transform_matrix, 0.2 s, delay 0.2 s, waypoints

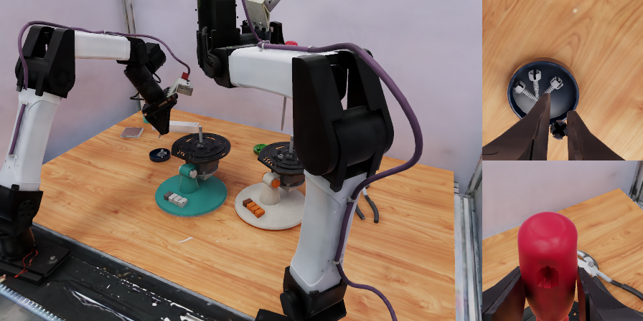R 363 -153 371, 81 -58 -1, -58 -81 0, 28. L 463 218 105, 20 -45 -87, -90 -43 1, 10. Camera -369 -308 585, 81 28 -52, 33 -94 1
right matrix: 0.014 -0.583 0.812 0.363 -0.005 -0.812 -0.583 -0.153 1.000 0.004 -0.014 0.371; gripper: 0.028
left matrix: 0.380 -0.902 0.204 0.463 -0.782 -0.431 -0.449 0.218 0.494 0.011 -0.870 0.105; gripper: 0.010

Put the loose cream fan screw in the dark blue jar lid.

right matrix: 0.008 -0.574 0.818 0.364 -0.008 -0.819 -0.574 -0.153 1.000 -0.002 -0.011 0.371; gripper: 0.000
left matrix: 0.385 -0.903 0.188 0.463 -0.798 -0.429 -0.424 0.231 0.463 0.013 -0.886 0.083; gripper: 0.005
